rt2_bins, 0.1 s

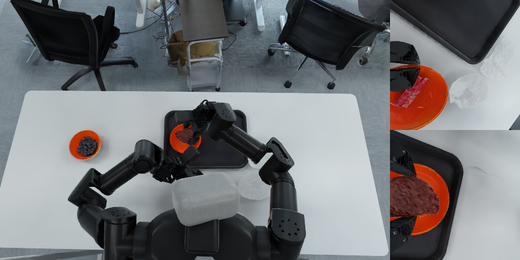R 463 80 106, -13 42 -90, 96 28 0, 64. L 263 -7 123, 5 -62 -78, -82 -47 32, 3. Camera 9 6 1350, 36 2 -93, 3 -100 -1

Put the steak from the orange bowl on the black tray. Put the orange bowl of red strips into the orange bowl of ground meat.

0 135 115 127 135 128 119 189 137 138 129 129 129 146 255
